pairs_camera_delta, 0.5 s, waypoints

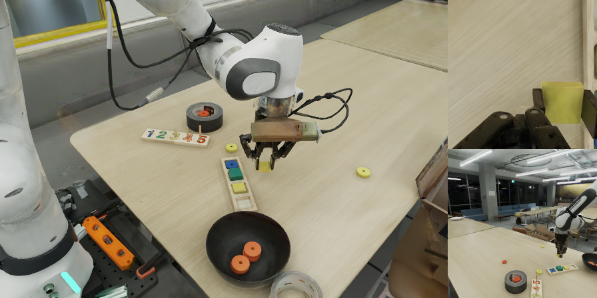R 104 40 814, -2 79 61, -100 2 -6, 31. Camera 602, 0 -79 -61

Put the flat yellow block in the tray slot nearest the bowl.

position x=-54 y=+75 z=-36 rotation rx=-0.5 ry=-5.0 rz=-5.2 grip=-31
